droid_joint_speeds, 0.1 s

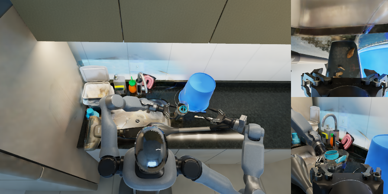R joints -126 27 110 100 62 -18 -72, 365 -413 249, 60 72 -34, 77 -64 2, 79. L joints 134 85 -66 -80 72 34 -33, 453 -246 75, -11 -96 -27, 99 -12 4, 102. Camera -145 33 1204, 56 -1 -83, 0 -100 2

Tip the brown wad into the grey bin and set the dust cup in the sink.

[-0.04, -0.42, -0.20, -0.03, 0.08, 0.14, -0.01, 0.24, 0.03, 0.06, -0.02, 0.03, 0.00, -0.01, 0.03, 0.00]
